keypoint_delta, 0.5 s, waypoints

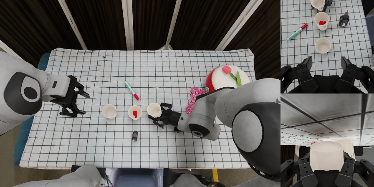R 78 811 201, -85 34 39, -42 0 -91, 56. L -226 605 182, 41 91 -4, -10 0 -99, 62. Camera 853, 1 94 35, 100 -1 0

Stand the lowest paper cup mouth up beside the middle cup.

R532491487507499514493499484 L689546586351516550399521487
